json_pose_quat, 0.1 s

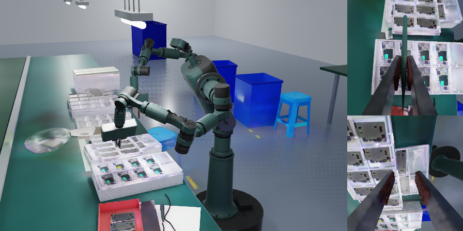R 583 -42 183, 0 0 -100, -99 -16 0, 30. L 684 394 211, 9 -50 -86, -97 -25 4, 7. Base. Head 11 62. Camera 643 1835 871, -14 -93 -34, -99 15 0
{"right": {"position": [0.583, -0.042, 0.183], "rotation": [0.001, -0.760, 0.650, 0.000], "gripper": 0.030}, "left": {"position": [0.684, 0.394, 0.211], "rotation": [0.176, 0.765, -0.588, 0.196], "gripper": 0.007}, "base": [0.000, 0.000, 0.000], "head": [0.193, 1.083]}

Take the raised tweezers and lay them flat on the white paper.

{"left": {"position": [0.681, 0.399, 0.206], "rotation": [0.181, 0.761, -0.592, 0.196], "gripper": 0.000}}
